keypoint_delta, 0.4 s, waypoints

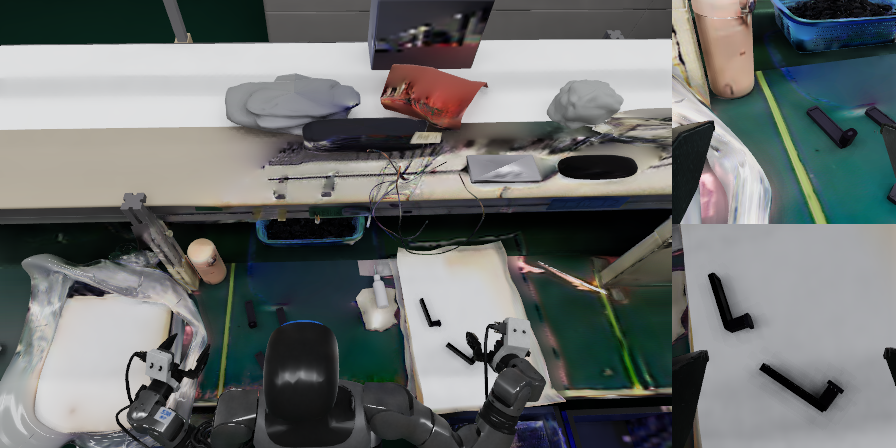R 354 931 257, -9 70 71, 97 22 -9, 82. L -318 952 248, 31 27 91, 95 -7 -30, 82. Camera 1101, 1 86 51, 100 -1 0

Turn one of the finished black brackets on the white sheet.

R407527617494563413493517483
